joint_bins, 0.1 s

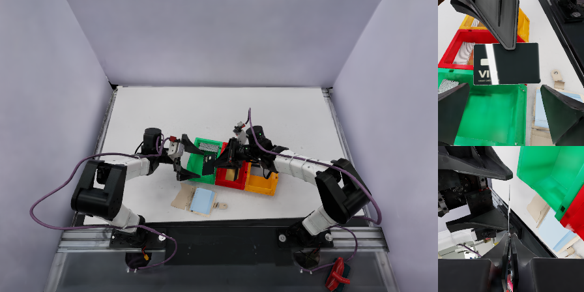R joints 34 90 47 7 -38 61, 240 22 152, 17 88 -45, 0 -46 -89, 0. L joints -12 89 34 20 82 37, 247 86 136, -8 -99 -9, -99 9 -5, 90. Camera -169 17 957, 52 -1 -86, 0 -100 1

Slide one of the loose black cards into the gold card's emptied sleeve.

128 128 128 128 128 128 0 128 128 127 129 128 127 250
